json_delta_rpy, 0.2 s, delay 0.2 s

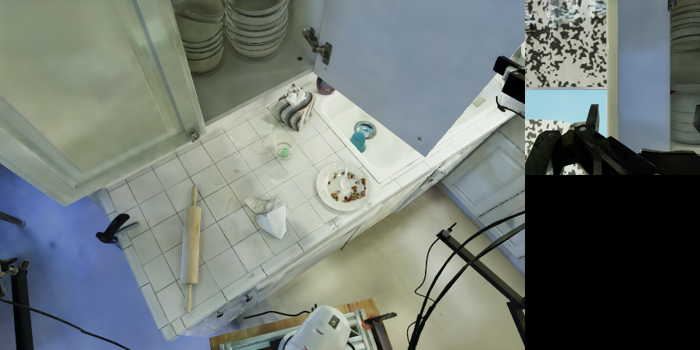R 329 -364 838, 95 4 -32, -4 100 0, 83. Camera 56 98 1201, 44 -11 -89, -24 -97 0

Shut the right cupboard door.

{"arm": {"position": {"x": 17.6, "y": 1.3, "z": -0.2}, "rotation": {"roll": -0.1, "pitch": 0.1, "yaw": -0.1}}}
